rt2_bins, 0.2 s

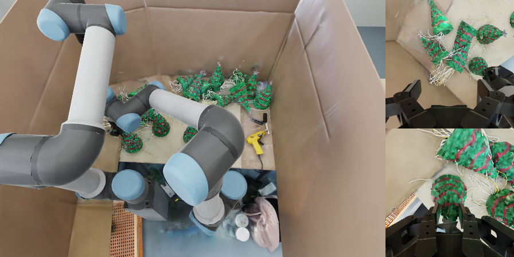R 263 277 167, 1 0 -100, 77 -64 0, 29. L 441 333 432, -4 2 -100, -67 -74 1, 85. Camera -193 -40 1051, 47 -1 -88, 0 -100 1

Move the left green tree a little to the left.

0 128 128 126 128 128 128 255 128 128 128 128 128 128 0
